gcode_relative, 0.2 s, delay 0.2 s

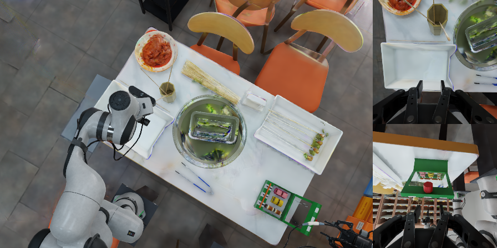R 419 -522 224, -10 90 -43, -99 -13 -4, 48. L 400 431 279, -1 0 -100, 0 -100 0, 45. Camera 352 144 1475, 12 8 -99, 52 -85 0

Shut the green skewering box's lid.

T1 G91 G1 X-0.6 Y0.8 Z-6.5 A0.1 B0.0 C0.2 S48.2
